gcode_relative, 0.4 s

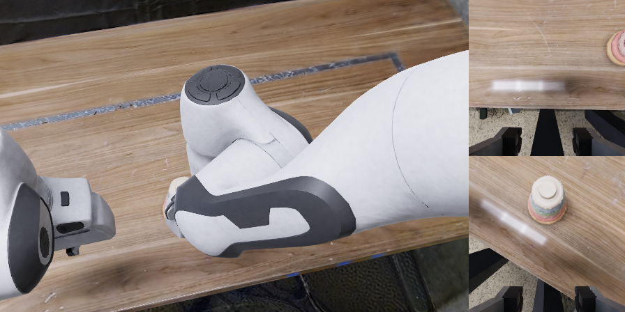R 372 -12 191, -2 -2 -100, 52 -85 1, 41. L 342 253 209, -1 0 -100, 0 -100 0, 41. Camera 18 57 888, 53 -13 -84, -24 -97 0

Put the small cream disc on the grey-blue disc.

T1 G91 G1 X-0.1 Y-0.5 Z0.0 A0.0 B0.0 C0.0 S42.0
T2 G91 G1 X0.0 Y0.0 Z0.0 A0.0 B0.0 C0.0 S41.7
